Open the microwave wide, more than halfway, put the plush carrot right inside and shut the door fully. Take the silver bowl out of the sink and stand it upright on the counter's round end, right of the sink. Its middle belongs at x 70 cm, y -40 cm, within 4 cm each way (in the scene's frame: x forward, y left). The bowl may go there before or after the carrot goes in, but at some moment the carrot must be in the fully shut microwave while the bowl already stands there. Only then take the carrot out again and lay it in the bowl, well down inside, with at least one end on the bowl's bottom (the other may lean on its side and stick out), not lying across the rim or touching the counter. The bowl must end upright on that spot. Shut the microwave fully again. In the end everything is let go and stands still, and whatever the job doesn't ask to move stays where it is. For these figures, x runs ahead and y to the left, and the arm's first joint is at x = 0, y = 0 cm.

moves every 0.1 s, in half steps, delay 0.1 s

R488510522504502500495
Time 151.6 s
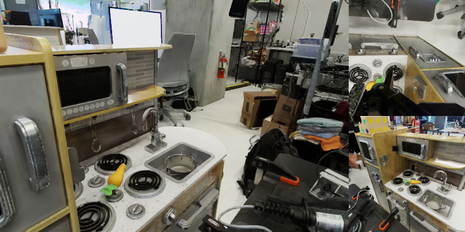C521 R515496326478596484445474420089e632409277

R478520544508502502495
R458536582516504502488
R446550616522504502492
R434558638526504502485
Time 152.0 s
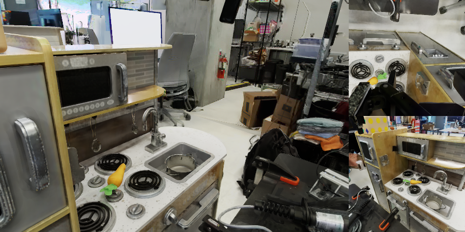C521 R513497329476596487444475421082e630409278

R426562650528504500491
R422562654526504502486
R418564656526502502493
R418564656526502502488
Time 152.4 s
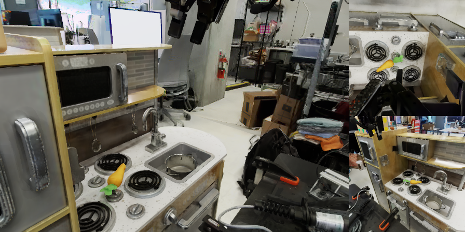C521 R503507350473596502441486421062e614405287

R418564656526502504493
R416564656524502506490
R416564656522502506500
R418564658522502508493
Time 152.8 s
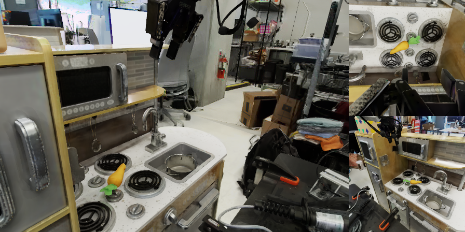C521 R495515368471595513440493421051e600405297

R420566660522502508500
R424564656520500510500
R426562650518500510500
R436550626516498508500
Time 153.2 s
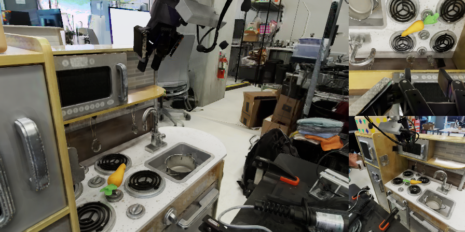C521 R485525388467592523437497422044e585411310

R446538602512498508500
R460520568508498506500
R472504542506498504500
R480494524
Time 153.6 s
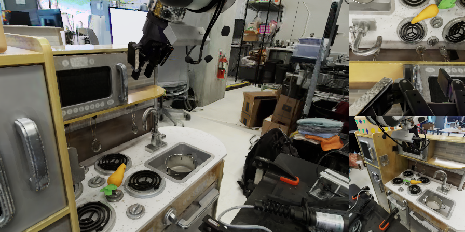C521 R478533404465589528437500422044e575418320

R486490514
R490490512
R492492510
R494494508
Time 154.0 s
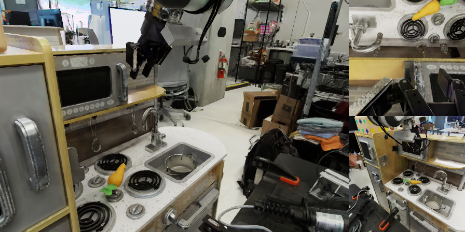C521 R477532405464589529437500422044e574419321

R496498506
R498502504
hold
hold
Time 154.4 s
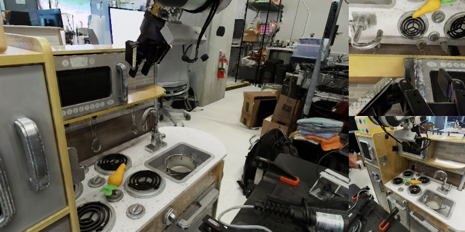C521 R476532406464588529438500422044e574419321

hold
hold
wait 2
R482502514
R462506530500498500500
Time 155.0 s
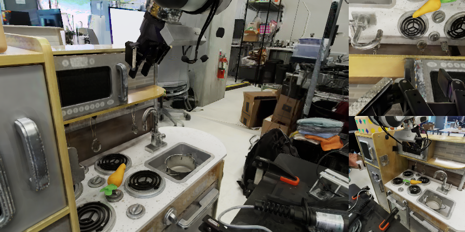C521 R476532406463588529438500422044e573420322

R440512546
R426520556498496498500
R432522554
R440520548
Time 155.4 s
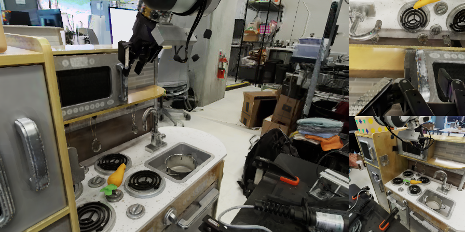C521 R469533412462588530439501421044e569423325

R460514532
R476510518
R490504506498498498460
R496502500498498498460
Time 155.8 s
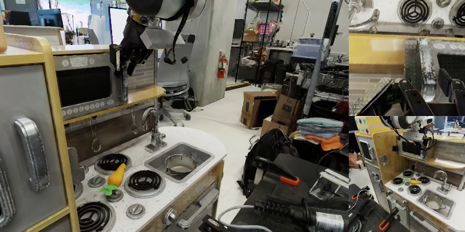C521 R463535417462588530439501421043e565429328

R500500498496500498460
R502500498496500498468
R502500498496500498477
R504500502498500498482
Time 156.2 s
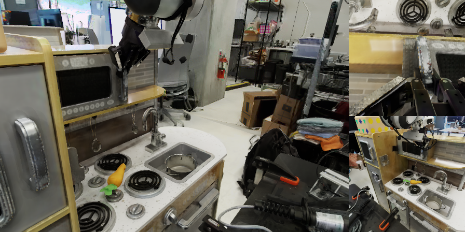C521 R462535416462588529440500420018e564429329

R504500502498500498482
R504500502500500500482
R504500502
R504500502
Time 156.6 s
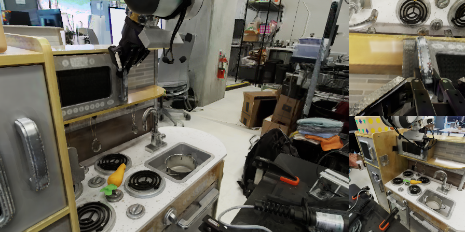C521 R462535416463588528440500420019e564429329

R504500502
R504500502
R514504494500504500490
R522508486500508500490
R540512466498516498490
R560514444498524496490
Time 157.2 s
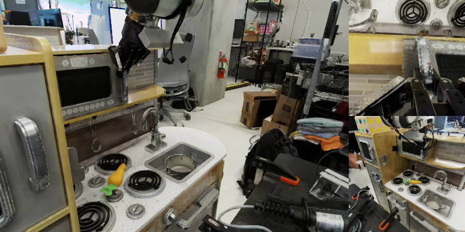C521 R462535416463588528440500420019e564429329

R582516410496534494490
R598518384494540492490
R604518356492546490490
R603518336490546490490
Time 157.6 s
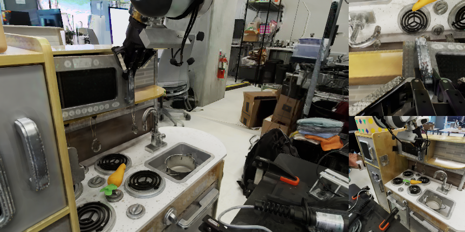C521 R468535411467589532430500428019e565425322

R593518318488546490490
R583518308486546492490
R565518298484544492490
R551516292484544492490
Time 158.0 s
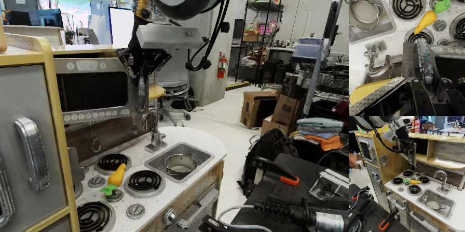C521 R480535390480591536413501450019e570416307

R533514292486542496490
R517512296490538498490
R499510308494534500490
R487508318496530500490
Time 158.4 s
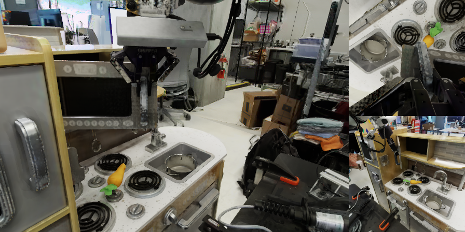C521 R485535367492594534404501474020e577411300

R482504344498524500490
R478502368500518502490
R480498400502510502490
R484496424502506500490
